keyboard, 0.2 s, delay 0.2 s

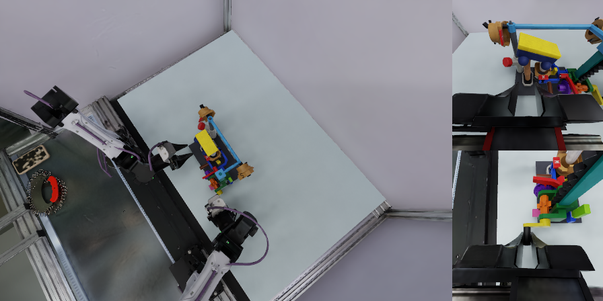R -47 883 17, -47 50 73, 84 0 55, 16. L -156 819 223, 82 15 55, 55 1 -83, 36. Camera 955, 0 97 26, 100 0 0

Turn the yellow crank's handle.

R> d3 r10 w2 l1 x16
